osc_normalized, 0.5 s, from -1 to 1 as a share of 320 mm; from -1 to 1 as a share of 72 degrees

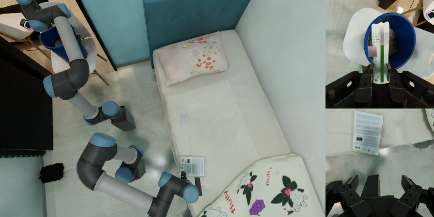R 375 -388 303, 0 0 -100, -17 -98 0, 85. L -241 876 480, -12 32 -94, -30 89 34, 22. Camera 296 -181 1401, 7 26 -96, 96 -27 0

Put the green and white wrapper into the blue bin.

[0.000, 0.000, 0.000, 0.000, 0.000, 0.000, -1.00, 0.004, 0.000, 0.002, -0.003, 0.004, 0.001, 0.89]
